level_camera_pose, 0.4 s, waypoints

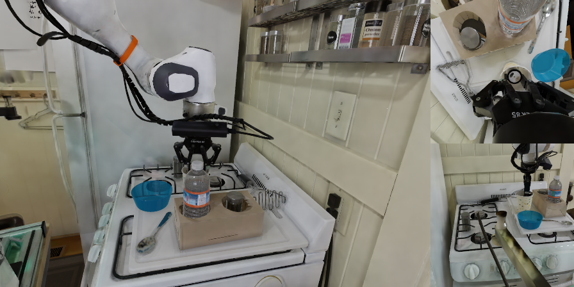R -37 318 649, 0 100 0, -100 0 -1, 39. Camera 492, 2 32 95, 100 -6 0
R491579412500600500400500499039

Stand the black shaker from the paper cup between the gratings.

R490555413500600500400500500000
